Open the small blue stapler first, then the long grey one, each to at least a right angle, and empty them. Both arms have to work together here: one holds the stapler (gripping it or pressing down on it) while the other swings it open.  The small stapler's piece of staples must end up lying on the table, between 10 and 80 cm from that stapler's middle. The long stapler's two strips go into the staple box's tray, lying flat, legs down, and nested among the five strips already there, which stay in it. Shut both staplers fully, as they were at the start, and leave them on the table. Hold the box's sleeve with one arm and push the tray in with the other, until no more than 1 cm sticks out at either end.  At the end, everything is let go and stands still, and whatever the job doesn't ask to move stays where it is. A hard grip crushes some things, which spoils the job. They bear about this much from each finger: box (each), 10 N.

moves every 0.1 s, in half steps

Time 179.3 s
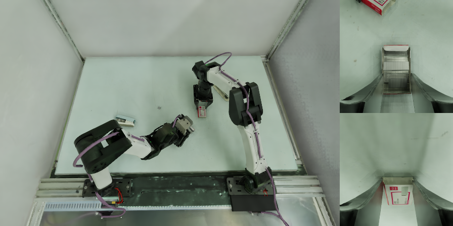C562 R540718373500600499600500496040 L516710336568547556565498424037

R508480477498542501500
R508478477500552500500
R510478478503558501500
R509476485505560502500
R508478492508562503500 L508502509
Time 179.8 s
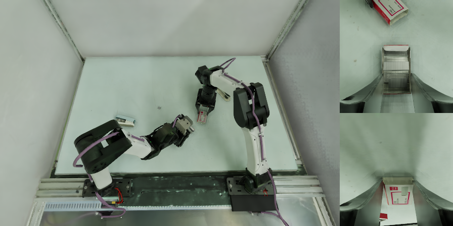C562 R542718365501600494595497469041 L516710336568547556565498424037

R506480498510564502500 L516504517
R502484506512564503500 L524506525
R500488511512560503500 L529508531
R499488518512546502500 L521516524
R499492522510532502500 L517520519
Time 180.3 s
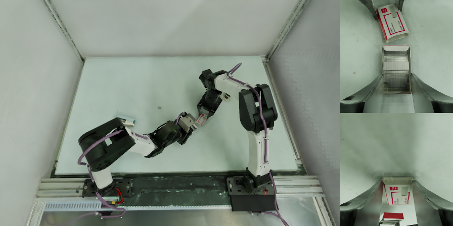C562 R542718361500600495582497442041 L520709339569545557565498424037

R500496524509520500500 L514520518
R501498522509514500500 L516518521
R502498521509510500500 L513520520
R502504521511508500500 L506526515498500505500
R502508521511506500500 L503532512498500505500
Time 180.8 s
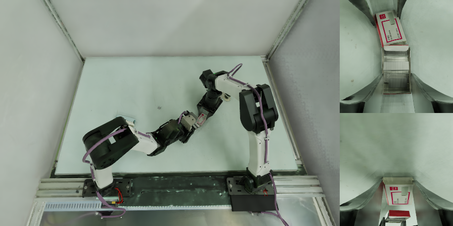C562 R542718361499600496579498439041 L522709341569545557564498424037

R502510521510506498500 L501536513498500505500
R502510521508506499500 L501528513
R502510521507506497500 L501518513
R502510521507506497500 L502510514
R502508521507506497500 L502510514
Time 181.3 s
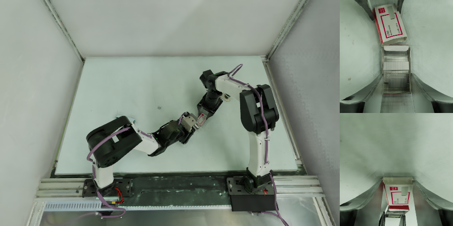C562 R542718361499600496579499439041 L522712340569546556564498424037

R502510521507506497500 L501510513
R502508521507506497500 L501512513
R502508521507504497500 L500510511
R504508520506502498500 L500508509
R505508515 L500504504
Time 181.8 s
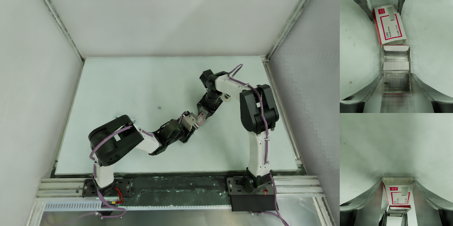C562 R542718362499600498577499437041 L523713342569546557565498424037

R504508514 L498504501
R506508513 L497504499
R506508513 L497504499
R504506514 L497504499
R504506514 L497504499
R504506514 L497504499
R503506512 L497504499
R503506512 L497504499
R503506512 L497504499
R503506512
R503506512 L500508500499500503500
R503506512 L503510501497502503500
R504506514 L503510503
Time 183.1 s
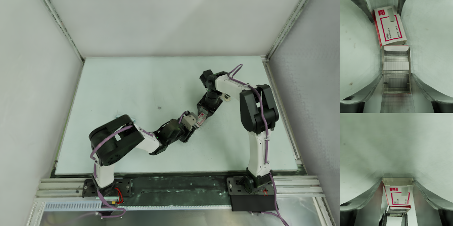C562 R542718362499600498577499437041 L523713342569546556564498423037

R503506512 L504510505
R503506512 L502510506
R503506512 L505508507
R502506510 L506506508
R501506508 L508506509
